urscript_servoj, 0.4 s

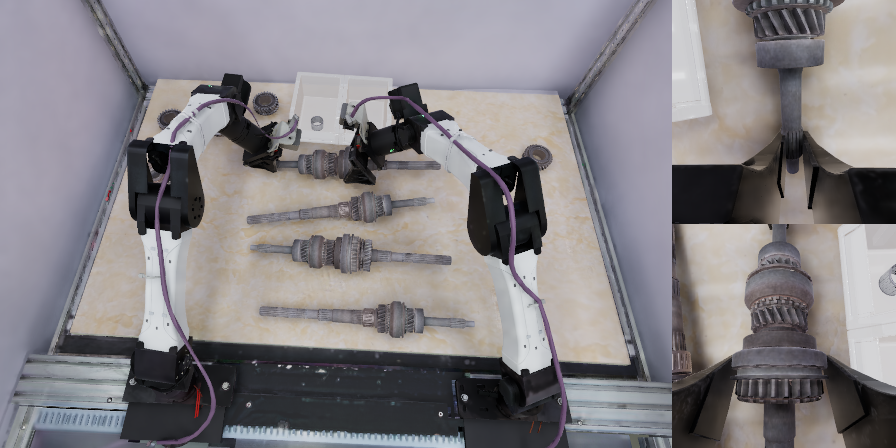R joints 21 140 115 -30 -48 -48, 489 7 53, 7 84 -54, 100 -8 -1, 83. L joints -6 142 121 -60 36 86, 503 187 19, 5 -60 -80, -99 5 -10, 17. Camera -81 16 840, 46 2 -89, 4 -100 0
servoj([0.3731, 2.4474, 2.0025, -0.5236, -0.8431, -0.8374]) # right
rq_move(21) # right
servoj([-0.0975, 2.4754, 2.1052, -1.0508, 0.6342, 1.5082]) # left
rq_move(207) # left

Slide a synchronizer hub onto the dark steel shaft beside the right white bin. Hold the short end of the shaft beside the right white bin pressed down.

servoj([0.3813, 2.4654, 2.0090, -0.4714, -0.8605, -0.8204]) # right
rq_move(73) # right
servoj([-0.1007, 2.4889, 2.1057, -1.0533, 0.6165, 1.4990]) # left
rq_move(255) # left
